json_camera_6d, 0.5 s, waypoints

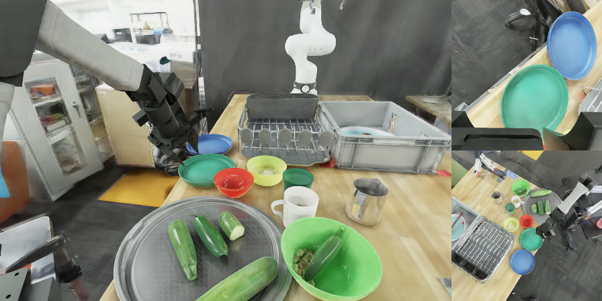R -106 18 657, 16 56 81, 69 -65 32, 54. Camera 405, -5 -89 -46
{"arm": {"position": [-0.106, 0.018, 0.657], "rotation": [-0.710, -0.505, 0.491, 0.686, -0.653, 0.320], "gripper": 0.054}}

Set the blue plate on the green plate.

{"arm": {"position": [-0.121, -0.035, 0.775], "rotation": [-0.815, -0.517, 0.261, 0.578, -0.706, 0.409], "gripper": 0.053}}
